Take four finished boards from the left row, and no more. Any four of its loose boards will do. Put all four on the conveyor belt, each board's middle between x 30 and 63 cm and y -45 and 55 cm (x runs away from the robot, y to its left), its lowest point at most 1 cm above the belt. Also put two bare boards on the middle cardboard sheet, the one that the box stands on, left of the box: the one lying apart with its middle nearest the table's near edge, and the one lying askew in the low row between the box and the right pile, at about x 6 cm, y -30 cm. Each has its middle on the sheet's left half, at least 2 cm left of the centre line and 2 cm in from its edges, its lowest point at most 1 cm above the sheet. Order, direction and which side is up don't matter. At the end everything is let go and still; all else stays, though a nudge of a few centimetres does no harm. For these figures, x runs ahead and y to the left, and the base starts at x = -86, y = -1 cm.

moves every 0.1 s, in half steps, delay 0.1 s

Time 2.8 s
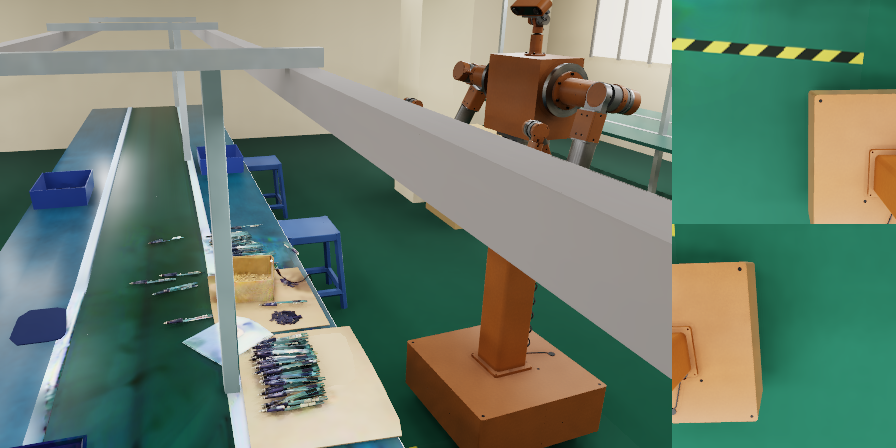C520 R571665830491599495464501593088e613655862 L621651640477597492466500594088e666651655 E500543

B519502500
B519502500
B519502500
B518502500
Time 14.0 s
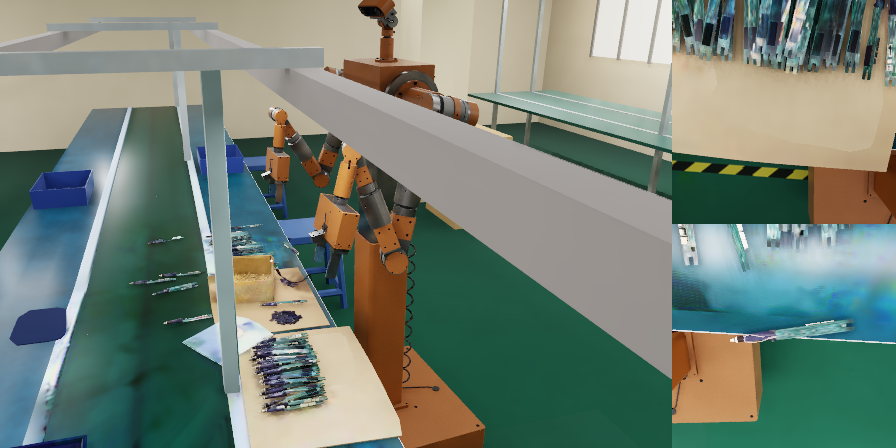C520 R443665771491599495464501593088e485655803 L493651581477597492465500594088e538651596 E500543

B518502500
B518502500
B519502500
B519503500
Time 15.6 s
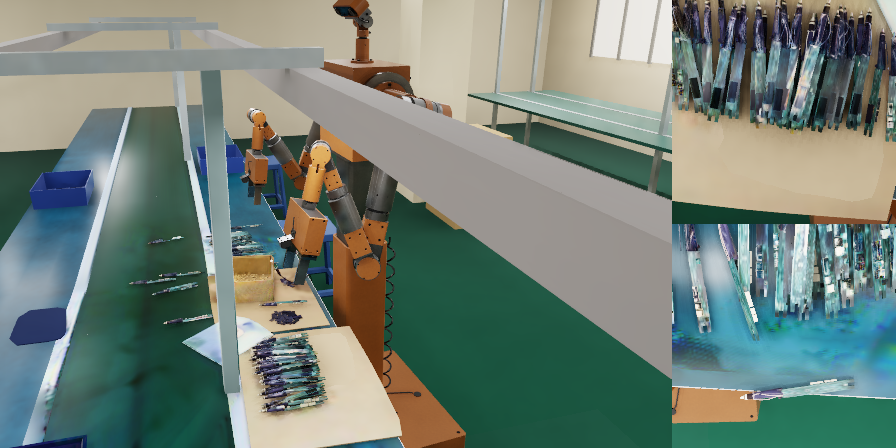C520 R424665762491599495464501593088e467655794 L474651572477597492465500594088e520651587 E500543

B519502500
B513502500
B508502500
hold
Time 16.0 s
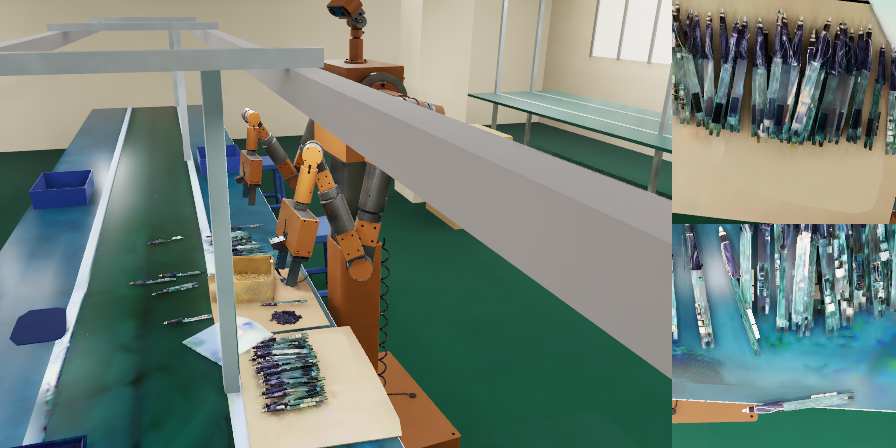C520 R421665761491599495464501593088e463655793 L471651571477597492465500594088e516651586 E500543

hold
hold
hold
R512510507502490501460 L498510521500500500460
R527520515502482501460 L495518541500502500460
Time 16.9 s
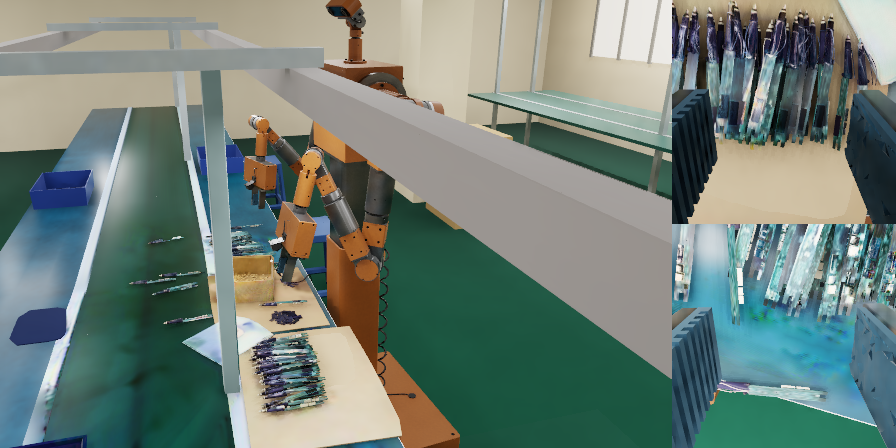C520 R432674766493600494432499573036e479651810 L468660590475597492468500595036e525656599 E500543

R554538532507438498500 L492560626501512498500e557514584
R553538534507438498500 L493560624500512500500e558510583
R552538533506438496500 L493558624500510500500
R552536531506438496500 L493558624500510500500
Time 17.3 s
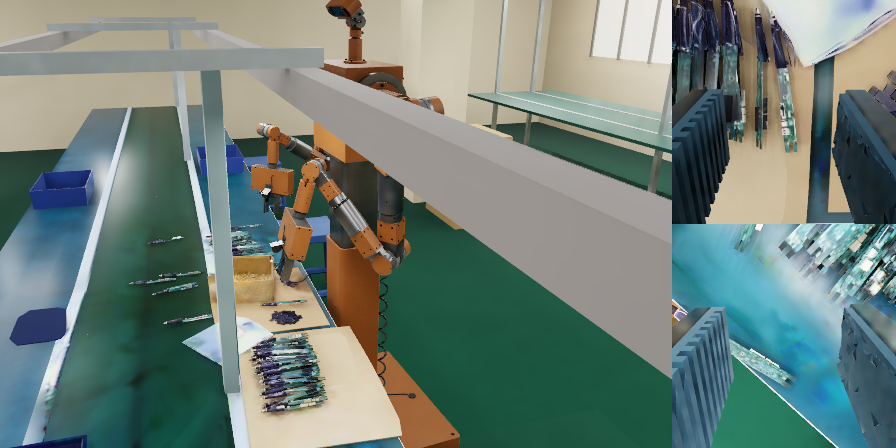C520 R442682772495600495405497532033e491641829 L465673617474596494475500597033e537658615 E500543

R549540530507438498500 L494558622500512500500
R547546529507438498500 L494558620500512500500e543490577
R546554526506440496500 L492560619500510500500e540484586
R541562527506438496500 L495562624501508498500
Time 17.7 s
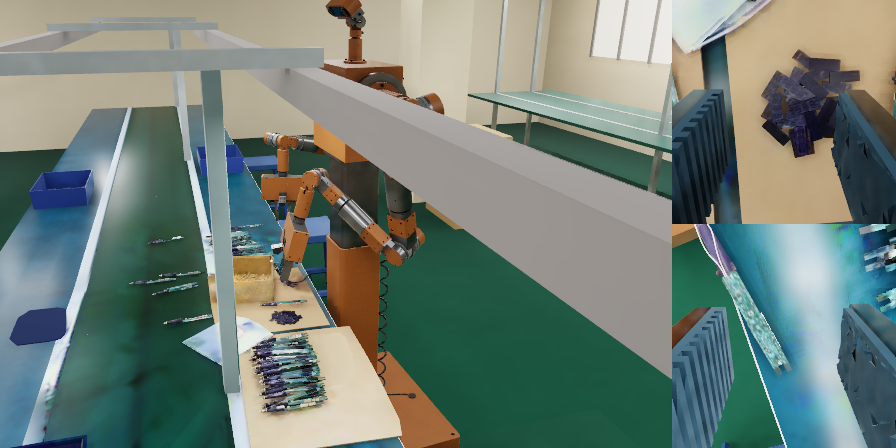C520 R452692777498600497401498484033e495629843 L462686643472596496484500599033e545657628 E500543

R533574521505444498500 L494570605501506498500
R524584516505450498500 L493582590500506500500e530484550
R516574508503474497500 L499582551e535486543
R505562504 L507578522
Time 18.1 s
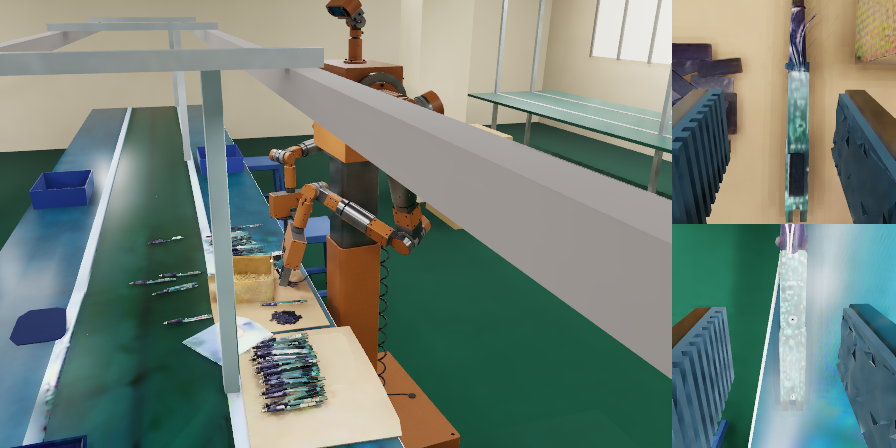C520 R457708780500600501412500452033e495624848 L461702663472596498487499599033e550655637 E500543

R502542501 L502556505
R502526501 L503536499
R500512500 L501516498e511492517
Le509492521
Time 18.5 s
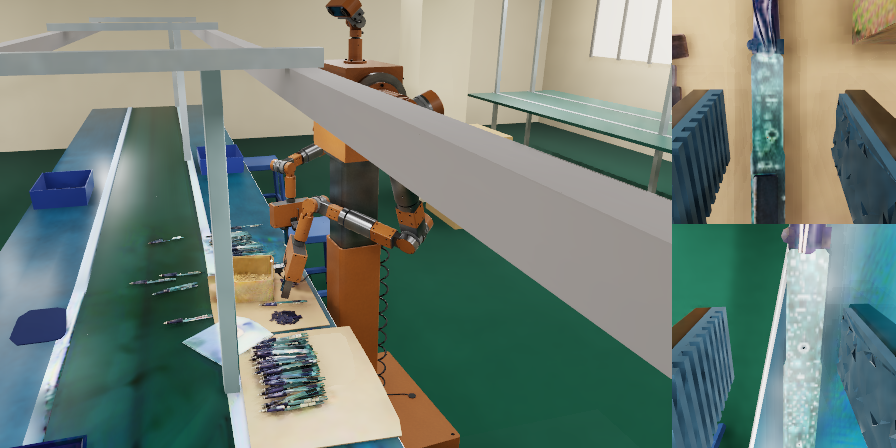C520 R458715781500600501412501452033e496625847 L461711662472596496487500599033e553654638 E500543

hold
hold
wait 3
R495508496500502500500 L498512499
R488516493499506502500 L495524496501502498500
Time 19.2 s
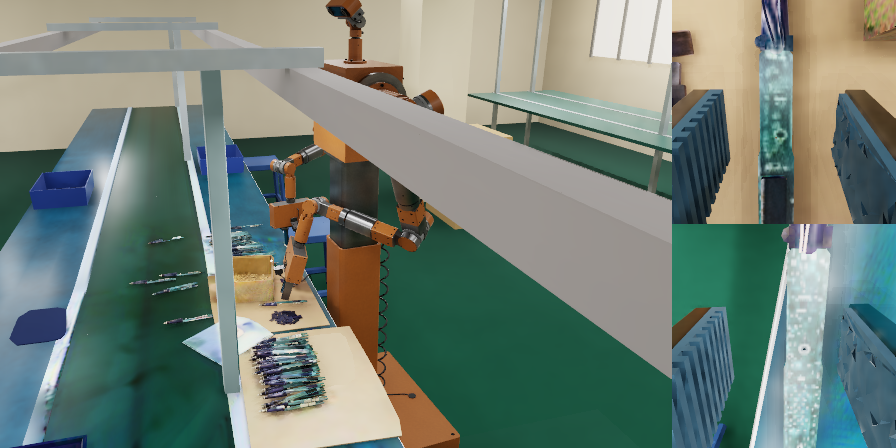C520 R457716780500600501412501453033e496626846 L461712663472596497487500599033e554653640 E500543

R490516494 L495524496
R497516497 L497522497e505496510
R499512497 L501518498e509494514
R500506500 L502510501
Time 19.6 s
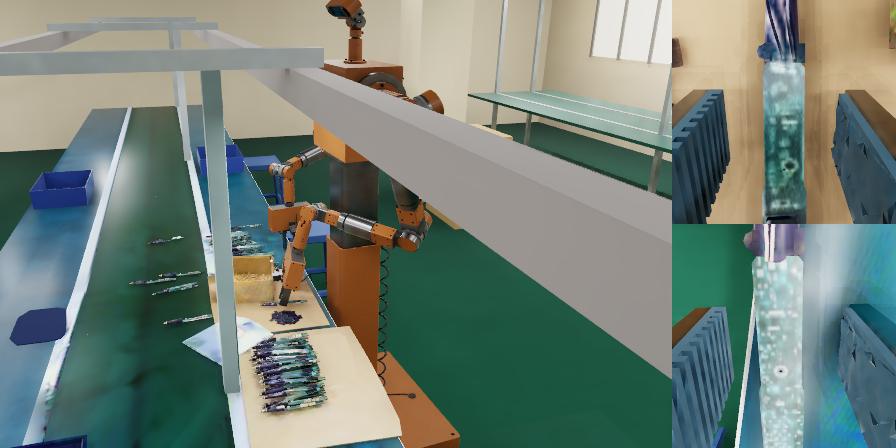C520 R456719779499600500411500454033e496628845 L460717662473596497488500599033e554653640 E500543

R500502500500502500467 L500504500500500500467
R500500500500502500467 L500502500500500500467
R500500500500500500478 L500500500500500500478
R500500500500500500487 L500500500500500500487
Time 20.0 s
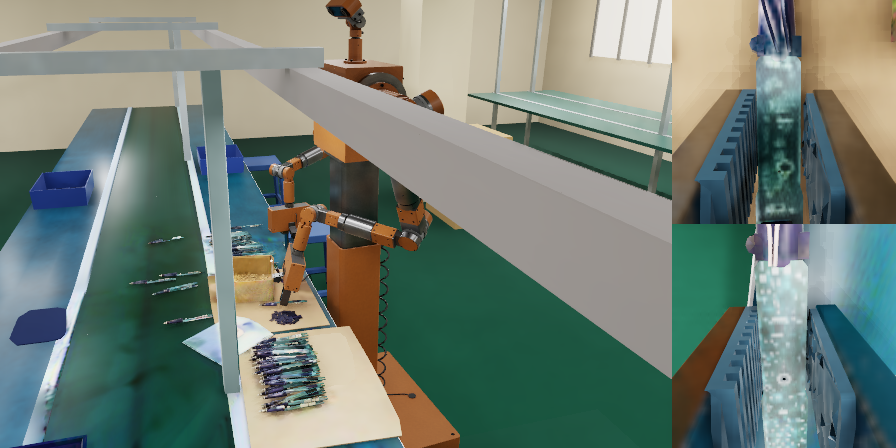C520 R456719779499600500411499455014e496628845 L460717662473596497488500599014e554653641 E500543

R500500500500500500487 L500500500500500500487
R500500500500500500487 L500500500500500500487
R500478500 L500476500
R500454500 L500454500
R500470500e495492509 L499470502e496500500
R500474500 L497474501
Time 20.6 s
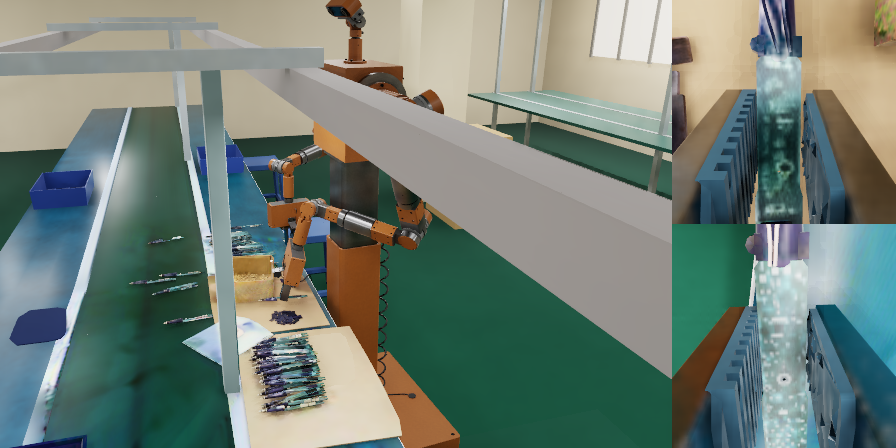C520 R455713779499600500411499455014e495627846 L460711662473596498488499599014e554653641 E500543

R500482500e496496505 L497480501e494502493
R498476499 L497476501
R499480502 L498480499
R497496501 L499494502
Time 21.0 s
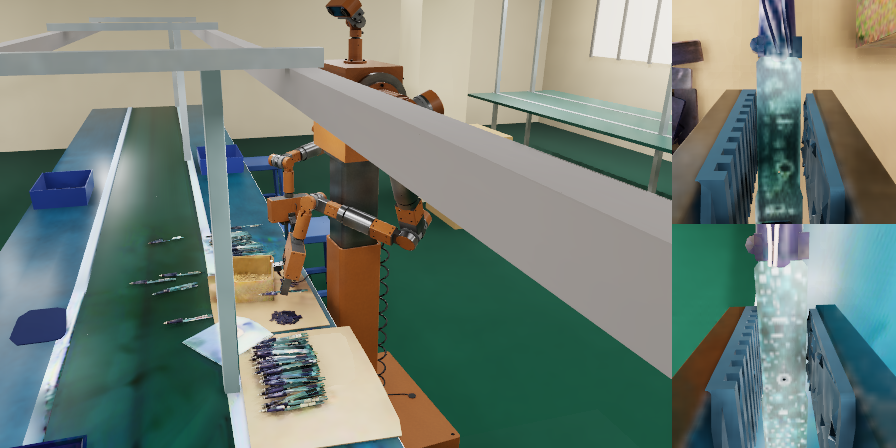C520 R455708779499600500411499455014e495626847 L460707662473596497488499599014e553653641 E500543

hold
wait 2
R500478500 L497486497
R500478500e494496504 L496486499e493502495
R498470499 L494484498
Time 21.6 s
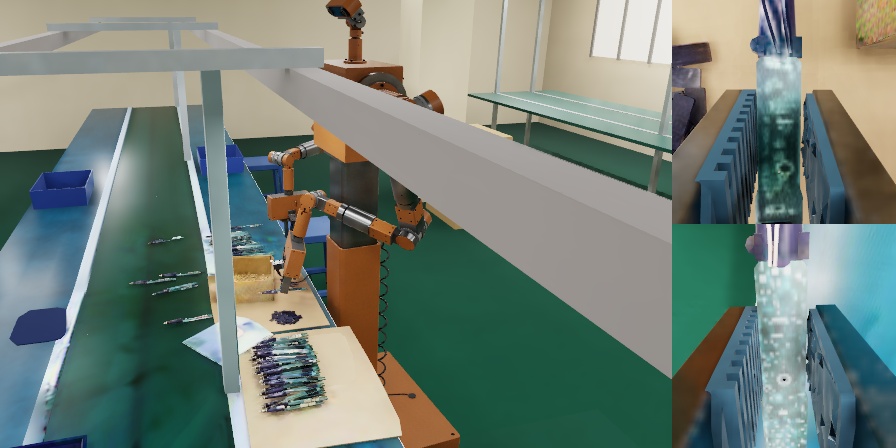C520 R455706779499600500411499455014e493625847 L460705662473596497488499599014e551653641 E500543

R501434487 L476480480500496500490
R500408472 L458480464500494500490
R501426436497502501490 L439486448499492502490
R507448404 L422492435499490502490
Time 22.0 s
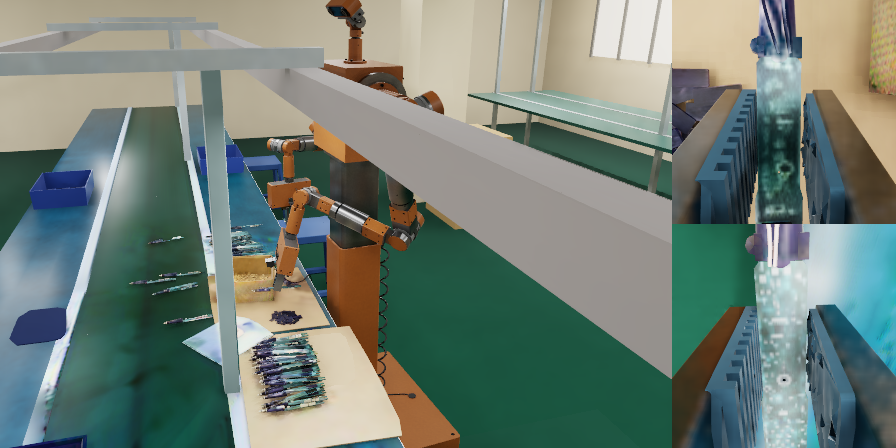C520 R458691773501600501410501456014e489632840 L452702655473596496484499599014e543653640 E500543

R512472376497504501490 L417496431500490500490
R513492361497506501490 L414498428500488500490
R518496359497506501490 L414498428499486502490
R519496357496506500490 L415500426499486502490e420496452
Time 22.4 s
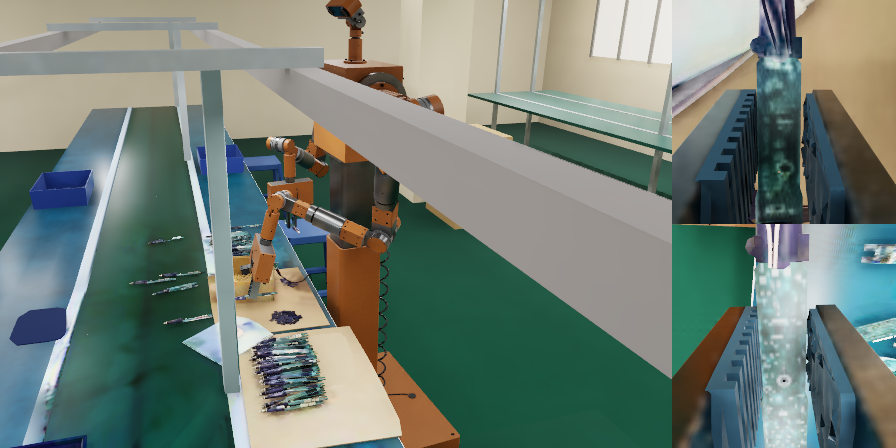C520 R461687747500600502409500460014e483651810 L434702640474596494475500597014e528653634 E500543

R519498357496506499490 L415500426500488500490e418494445
R520498360498506499490 L413498426499490502490
R520496360 L413498426499490502490
R521496362498504499490 L415500426500492500490
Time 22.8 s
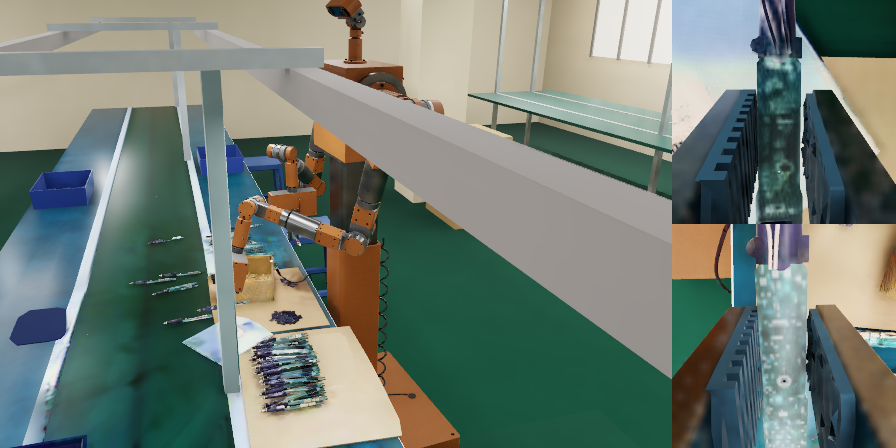C520 R465687717500600501407500464013e482658778 L416702625474596492468499595014e511650625 E500543

R521498362 L415500426
R522498365498504499490 L415498426
R524502366 L413496426
R522508371500502500490 L416502424
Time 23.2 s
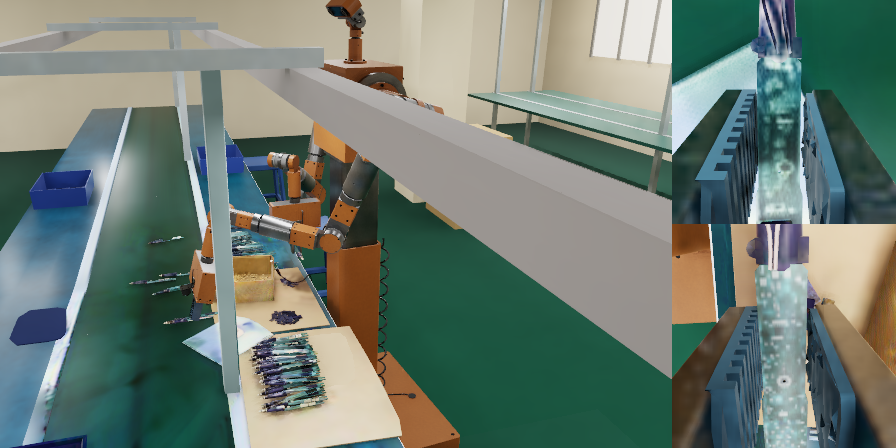C520 R469688689500600500406501467013e483657754 L398703610474596493466498594014e495643615 E500543

R519536396 L424514430
R512564419 L426520437
R508590458 L445536453
R506602485 L464544467
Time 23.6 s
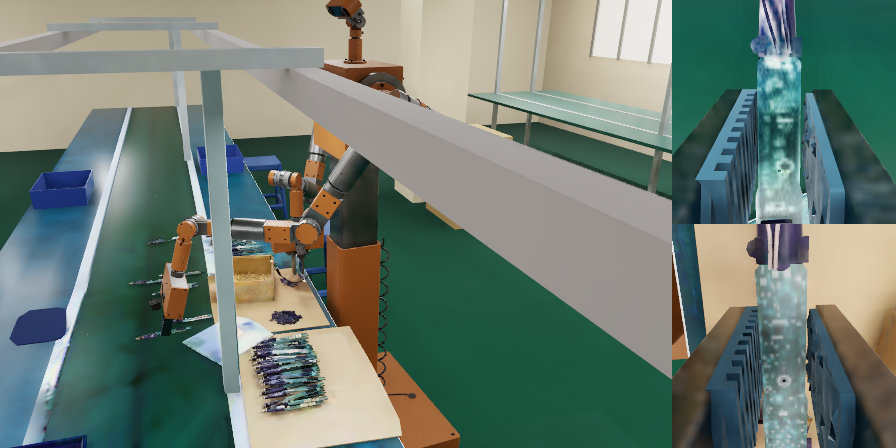C520 R471700669500600499405499468013e485654743 L382708597473596492466498594014e482634606 E500543

R503586499 L485542483
R503564503 L498538493
R501542503 L501526498
R501526503 L500516500
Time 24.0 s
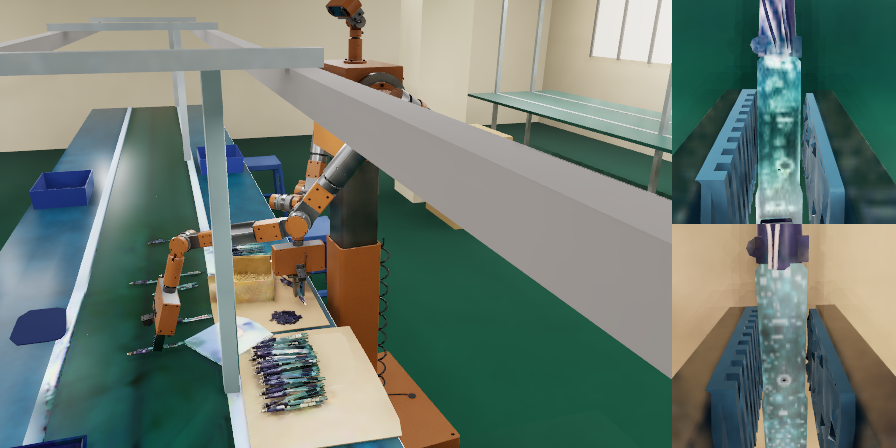C520 R472715670500600500405500468013e486655745 L381717595474596492466499594014e477629604 E500543

R499512502500500500514 L500508500498498499514
R499502502500500500512 L500500500498498499512
R500500500500500500507 L500500500500500500507
hold
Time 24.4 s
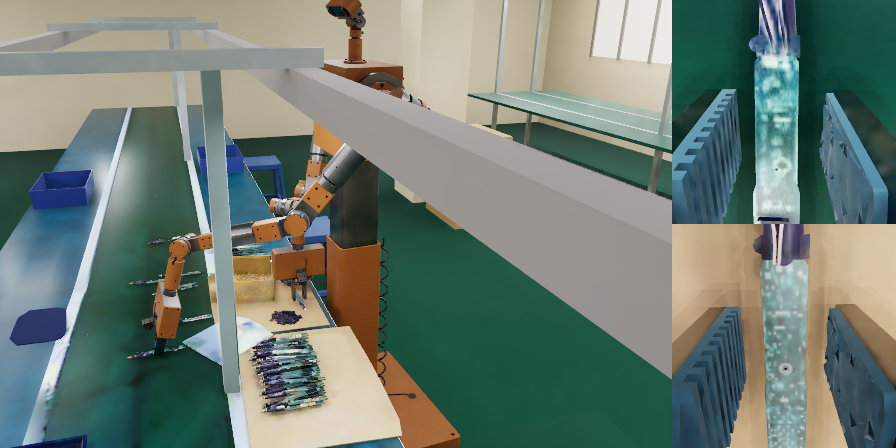C520 R471717670500600500405500468025e486655746 L381718594475596491465500594025e476629604 E500543

hold
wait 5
R500482500500500500505 L502480501500500500505
R500462500500500500505 L502458501500500500505
R501434498 L525442501
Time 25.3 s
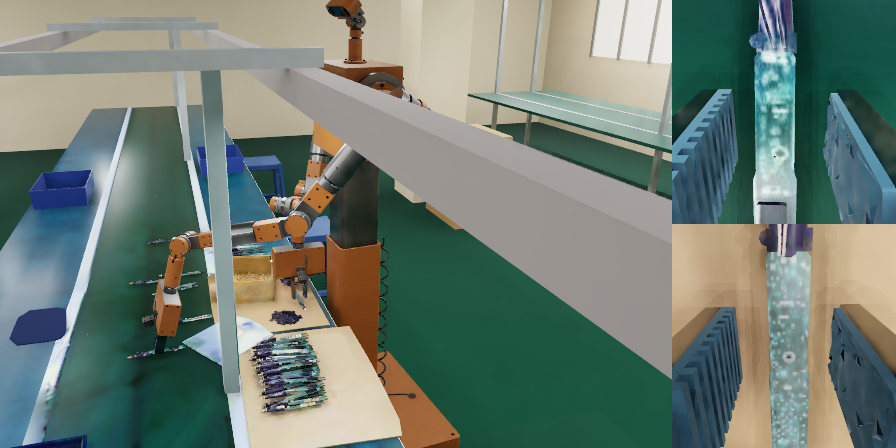C520 R472713670500600501405501468030e486655745 L381713595475596491465500594030e480632605 E500543

R499410497 L549428502
R491406512 L585446507
R485408527 L617466509
R475432553500512500500 L631484510
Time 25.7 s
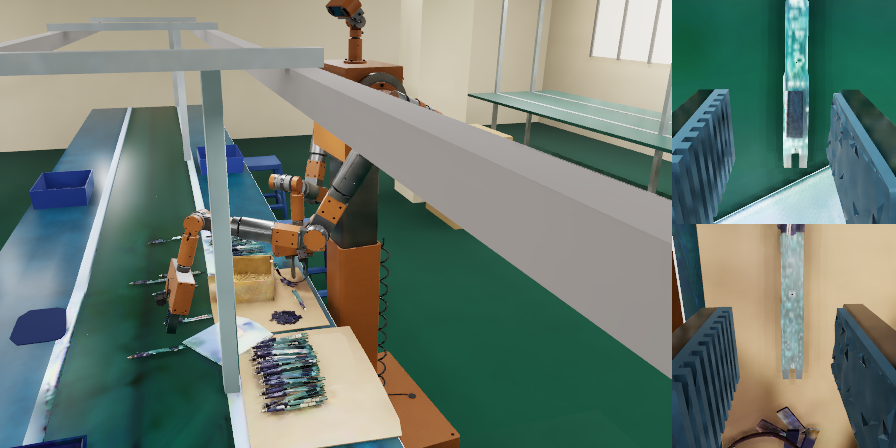C520 R471693674501600501405501468030e485654744 L398700596474596491465499594030e494643607 E500543

R465454574500524500500 L634494509
R457478595499534502500 L636496509
R454496609499542502500 L636496509
R453502617500548500500 L635498505500496500500
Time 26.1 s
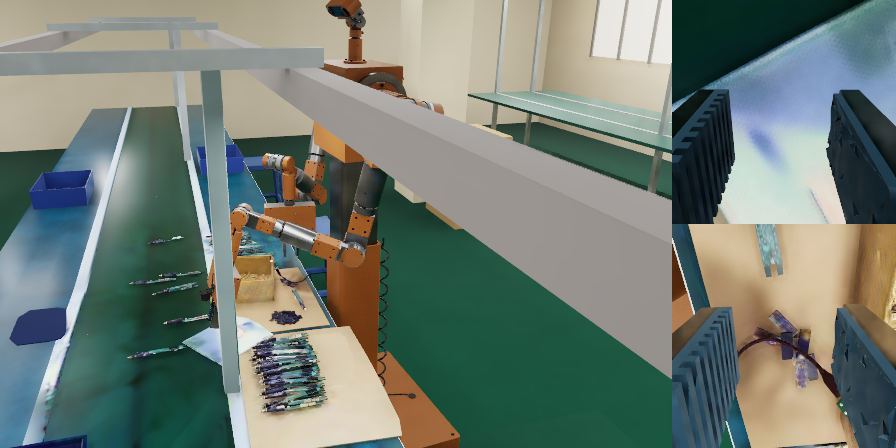C520 R462687693500600500400500492030e485656753 L427698597474596491465499594030e518654611 E500543

R453502617500552500500 L636494499502494501500
R455502616501554498500 L626496474503494499500
R455502616501556498500 L615498448501494498500
R453502615502556501500 L596498417498492499500
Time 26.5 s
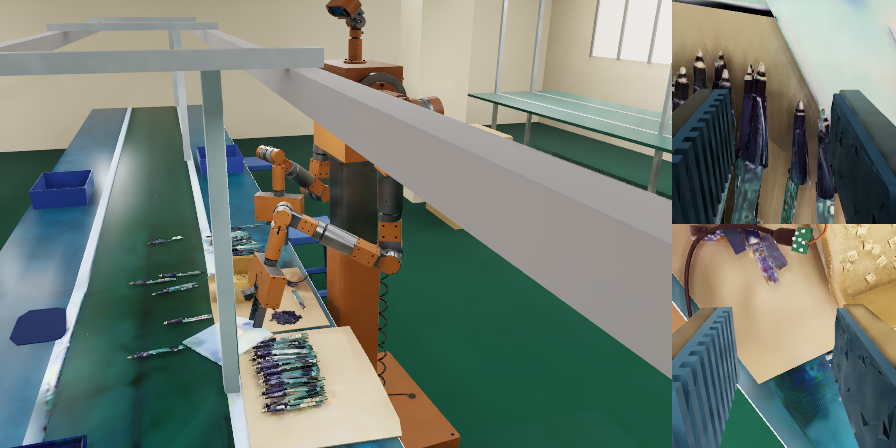C520 R451687718501600499406501533030e488658769 L453696591474596490461499592030e540658610 E500543

R455500616502556501500 L576500397498492499500
R456502614500552500500e512496564 L561500382500492500500
R456506614500548500500e508494563 L550500376500492500500
R462526599502540501500 L548502371498492499500
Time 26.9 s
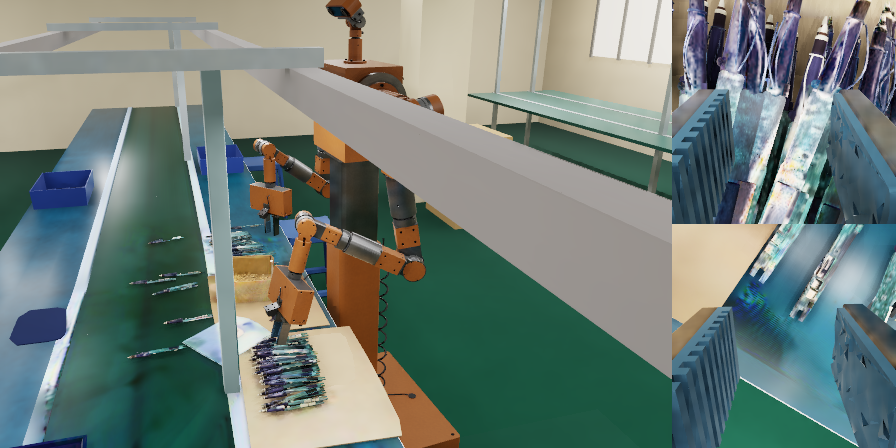C520 R441687743501600499426501567030e493658781 L468697567475596489455498589030e553658598 E500543

R468544582502534501500 L547504372498494499500
R482570557501526498500 L543520388498494499500
R491588535501520498500 L537538403
R502582518501510498500 L525554441
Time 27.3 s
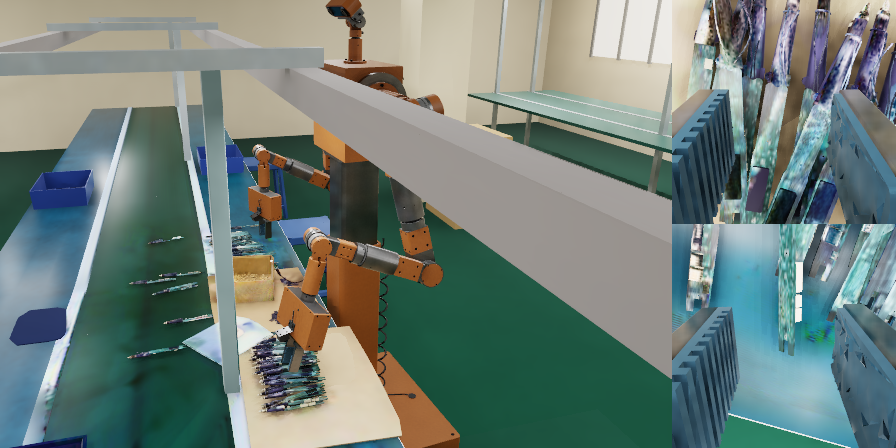C520 R435701755499600499441500581030e500656789 L476701543475596488452498588030e560656587 E500543

R506570507 L514564475
R504548501 L507552494
R504528500 L502534501
R502512501 L502516501
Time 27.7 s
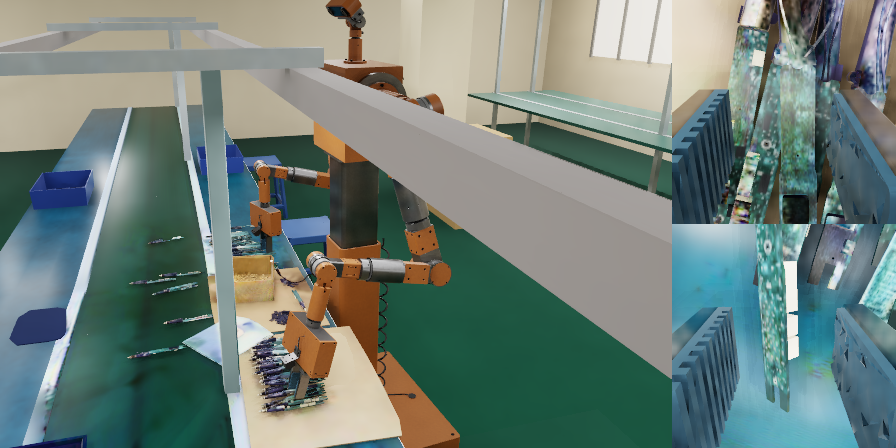C520 R436712756500600500443500582030e505654791 L478711539475596487451499587030e563655585 E500543

L500504500
hold
hold
hold
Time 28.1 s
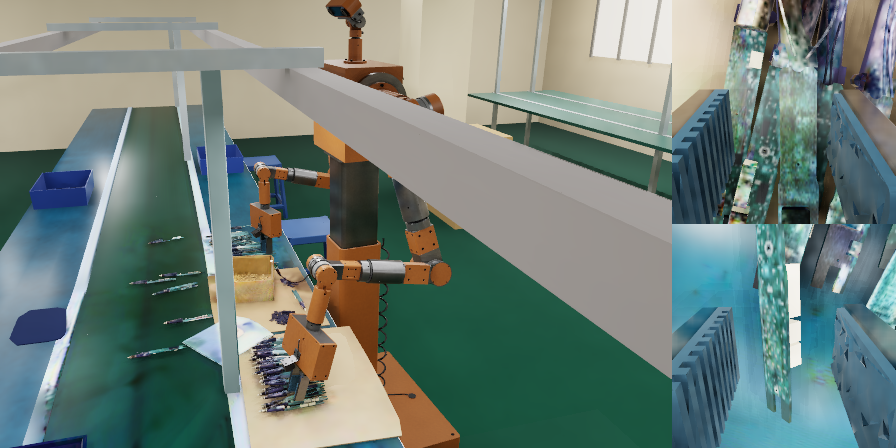C520 R436713756500600500442500582030e505654790 L478712539476596487451499587030e563655586 E500543

hold
R503508499 L496506505
R503516497 L493510508
R503518499 L493512506
R503516499 L497512503
R500510500 L499508502
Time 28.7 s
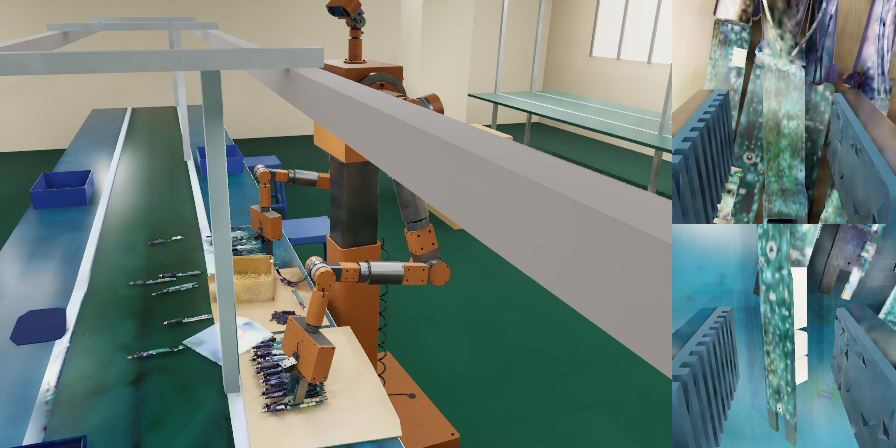C520 R436716756500600500442500582030e506654790 L477715540476596487452499587030e563655587 E500543

R500506500 L500504500
R500504500500500500470 L500502500500500500470
R500502500500500500471 L500500500500500500470
R500500500500500500481 L500500500500500500480
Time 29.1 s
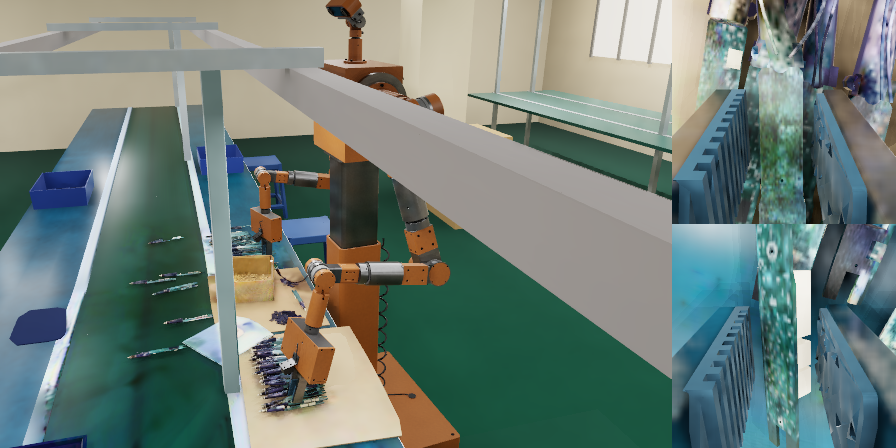C520 R436717756500600500442500582014e506654790 L477715540476596487451499587013e563655587 E500543

R500500500500500500487 L500500500500500500487
R500500500500500500487 L500500500500500500487
R500500500500500500487 L500500500500500500487
R500476500 L500476500
R500454500 L500454500
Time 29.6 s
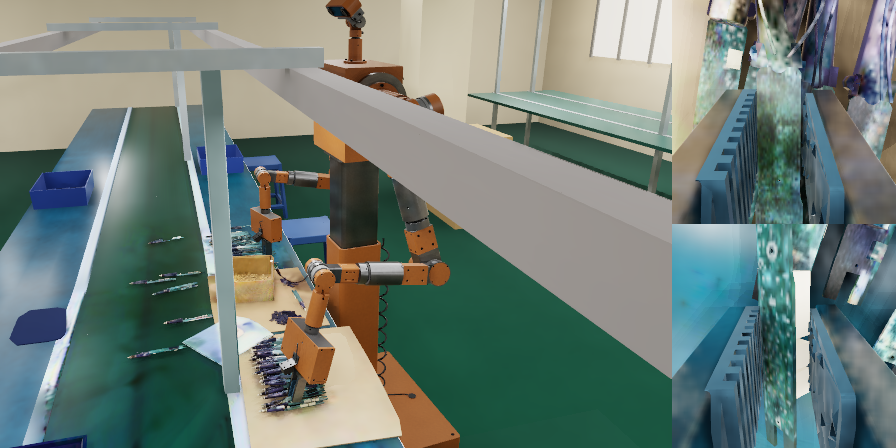C520 R437715756501600500442501582014e506654790 L478714541477596488452500588013e562655587 E500543

R498452499 L498452499
R498456499 L498454499
R498476499 L498474499
R496494500 L497494497
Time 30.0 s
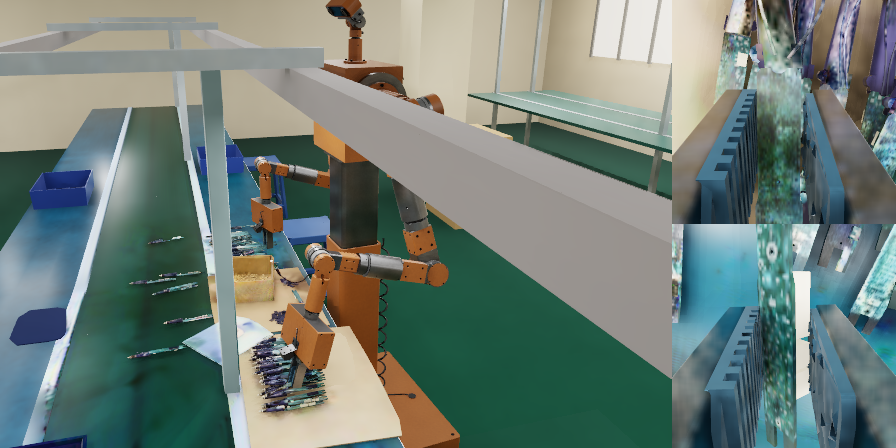C520 R437707756501600500442501581014e504655790 L477705541475596487452499588013e561655585 E500543

hold
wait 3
R500480500 L500484506
R500460500 L498466512
R499438487 L485466546499502502490
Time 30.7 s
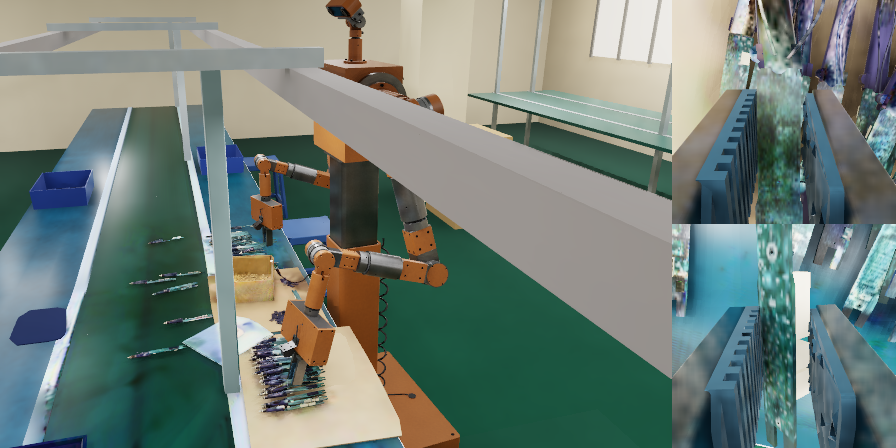C520 R437703756501600500442501582014e501655788 L477702542476596488452499588013e560656587 E500543

R500420477 L477474577
R500432444499504504490 L469488608502506501490
R500450416499506504490 L463496623502508501490
R505472393497508503490 L463500629500508500490
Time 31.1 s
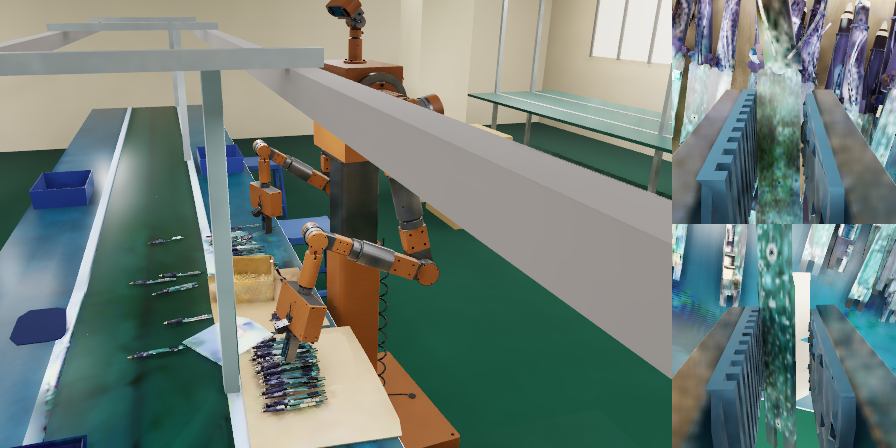C520 R438689745501600500444500583014e495657779 L470698562475596487455500589013e556658596 E500543

R506490378496510505490 L462502631500508500490
R513498372497510503490 L455504622502508501490
R513500372497510503490 L445506614502508501490
R513498372497510503490 L424506586502508501490
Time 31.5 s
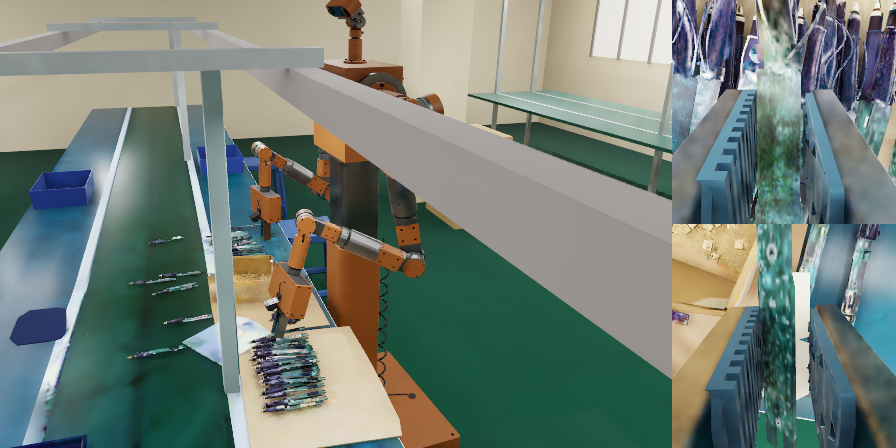C520 R440688719497600499452500588014e495656759 L461699588475596489460500592013e548659610 E500543

R513498372497510503490 L407504563502508501490
R513498372497510503490 L389502528
R513498372499510504490 L375504501499504502490
R515496373499508502490 L369502484
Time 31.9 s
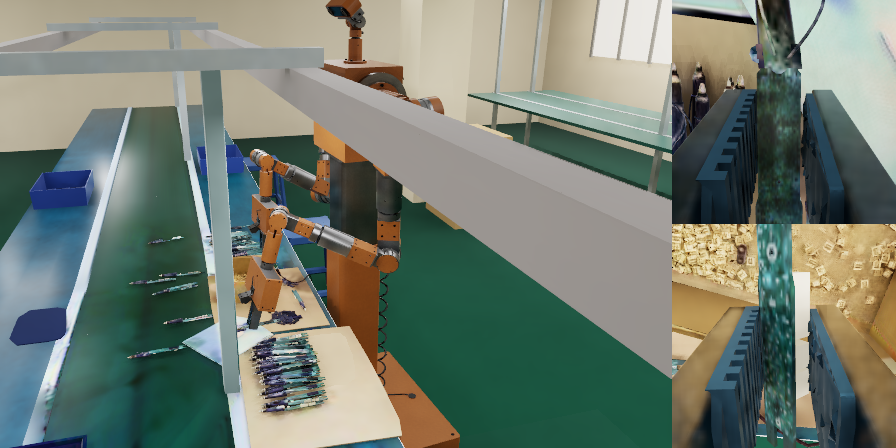C520 R442688692494600498460499592013e497651741 L438700596474596490465500593013e529657612 E500543

R515496373497508501490 L367502477500502500490
R510510384497506501490 L369502473
R511522395e474480456 L367502472
R509550422e470494482 L369506473
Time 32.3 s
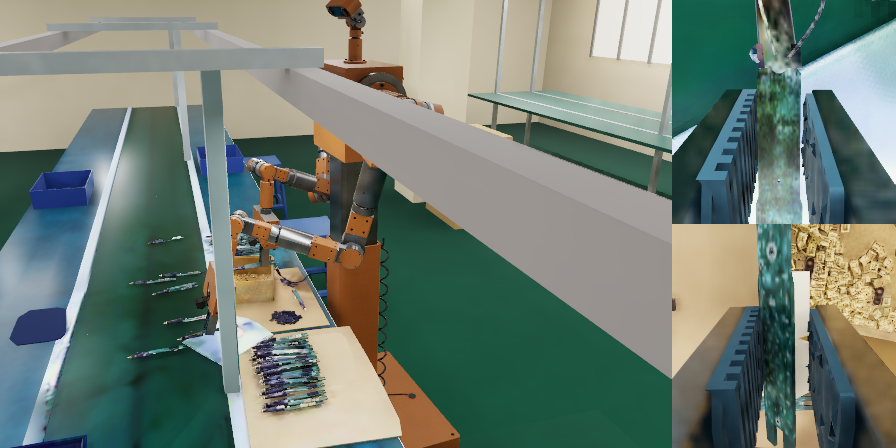C520 R445690667493600497465500594013e496646728 L410702591474596491465499594013e505649606 E500543

R503574448 L371508474
R506586474 L389526476
R503592493 L405542480
R501574503e482516525 L447548488
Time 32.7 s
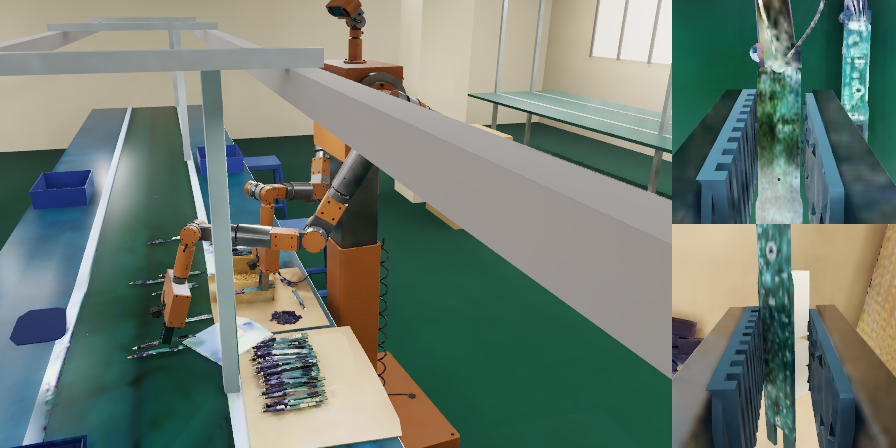C520 R445708658492600496464501593013e492646727 L386710586474596491465499594013e485637601 E500543

R502556505e479514522 L481548493
R499538504 L493534497
R499522502 L498522499
R500510500500500500514 L500510500500500500514
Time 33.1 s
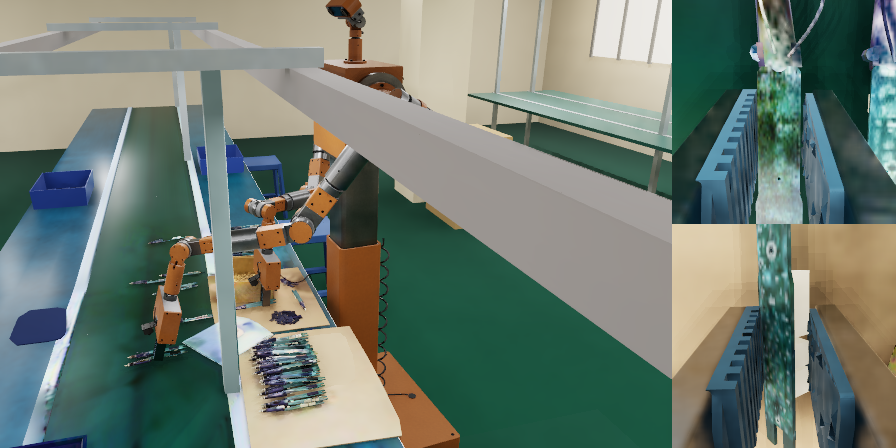C520 R446717659493600497464500593013e490648729 L383717586474596491465500594013e479631600 E500543

R500502500500500500513 L498500499500500500512
R500500500500500500508 L500500500500500500507
hold
hold
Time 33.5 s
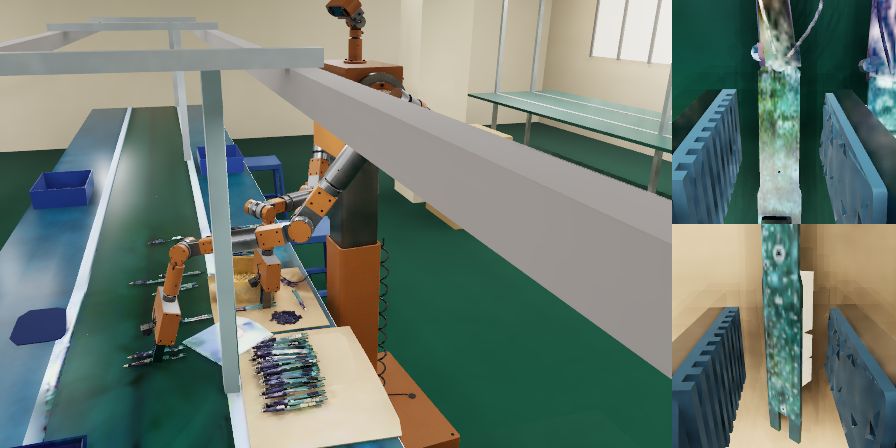C520 R446717659493600497464500593025e490648729 L383718586474596491465499594025e479631600 E500543

hold
hold
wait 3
R500482500 L500480500500500500506
R501466498 L500458500500500500506
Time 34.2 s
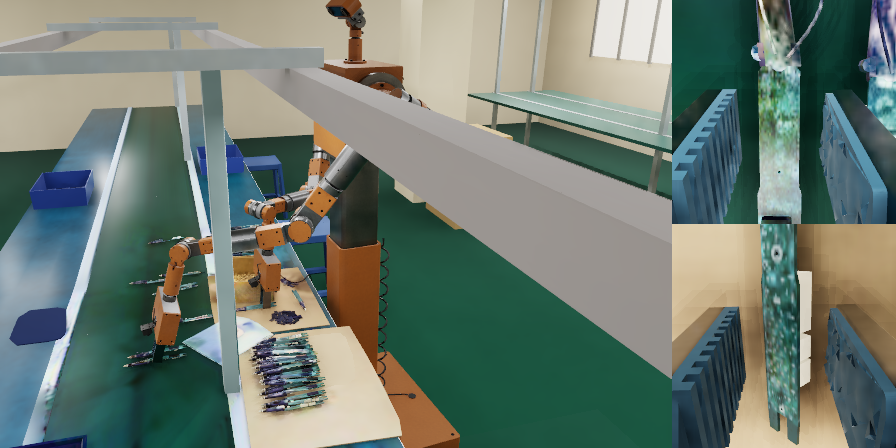C520 R446716660493600497465500594025e490647729 L383716586474596491465499594028e480632600 E500543

R501442498 L524442505
R500420500 L548432510
R496414505e486500497 L587452519
R495414513e478502500 L616468521
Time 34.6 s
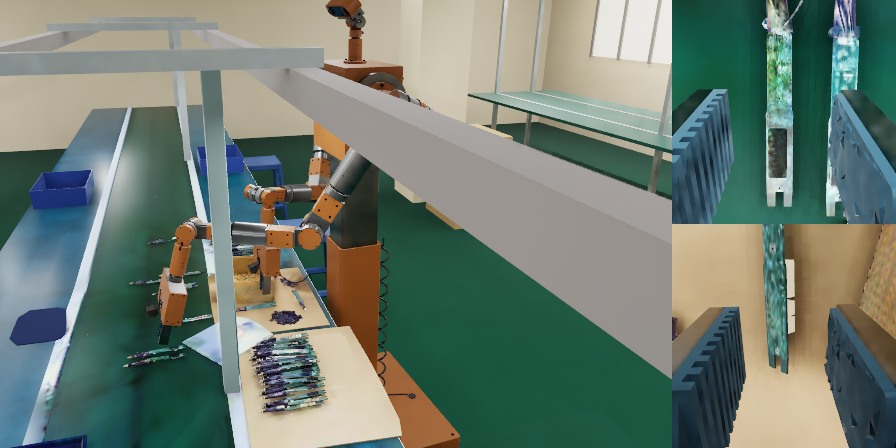C520 R446700660494600497464500593025e489647728 L392701588473596491465499594030e490640603 E500543

R489430534 L630484524500502500500
R490444550 L634494526
R486464570 L634494526500508500500
R484482586 L634496526500514500500
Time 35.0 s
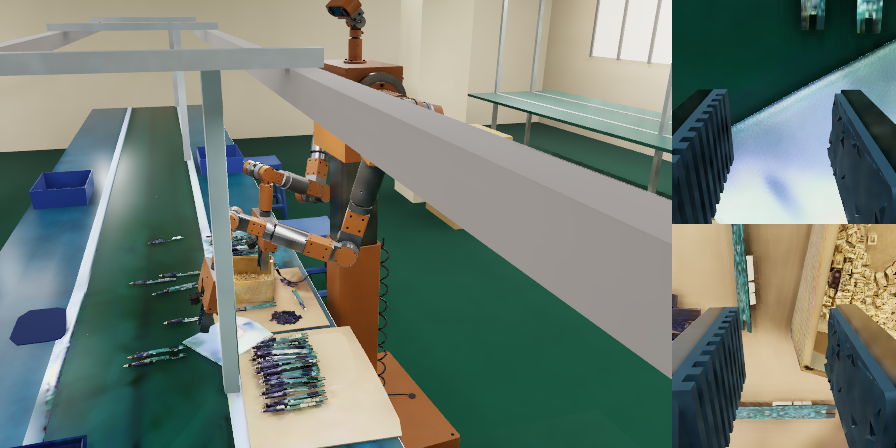C520 R443687671493600497464501593025e487649732 L421698593473596491468499595030e514653608 E500543

R482494602501502498500 L634496524501516498500
R480500612501502496500 L637494523501518498500
R479502616501500496500 L628488502500516500500
R481504617501500496500 L619486486501516498500
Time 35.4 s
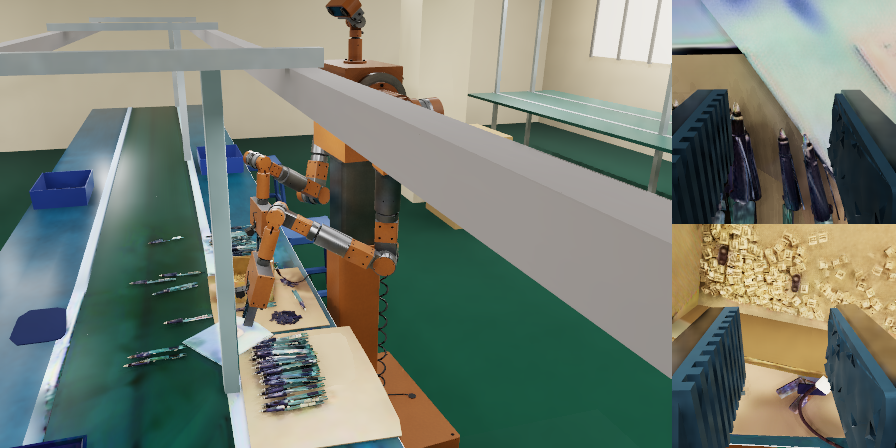C520 R439686694495600497464501593025e485654746 L449696597472596495480499598030e537658607 E500543

R480504619503502497500 L591480458499514497500
R479502616503502497500 L563474432498510499500
R479500610501502496500 L540494430500508500500
R482502609 L528516432500506500500
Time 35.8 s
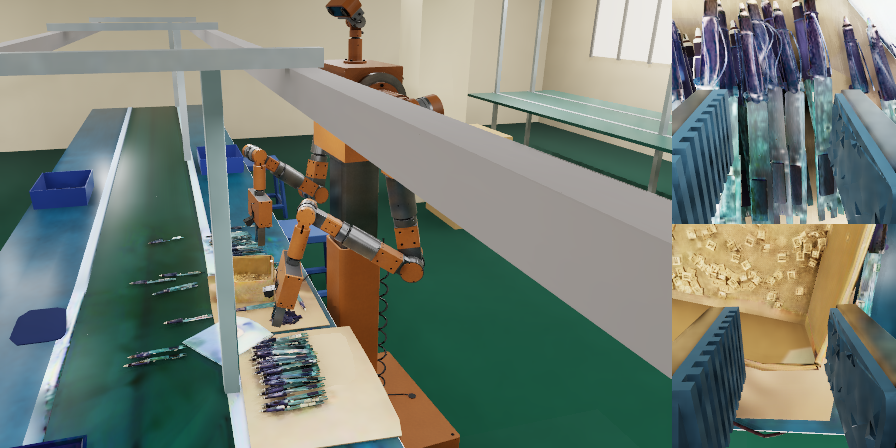C520 R436687718499600498465501594025e484658762 L464692585472596498489499599030e552659599 E500543

R484502592503500499500 L517544455
R488500575 L508566479
R491500552 L507554494
R490500537501502498500 L504536500
